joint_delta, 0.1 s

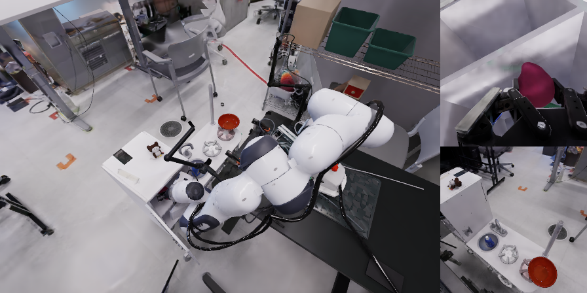R joints 81 79 -27 -93 68 190 34, 510 455 202, 61 9 -78, 28 91 32, 50. Camera 46 609 1172, 35 -46 -81, -80 -61 0

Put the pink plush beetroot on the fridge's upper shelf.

R488492509490487497498460
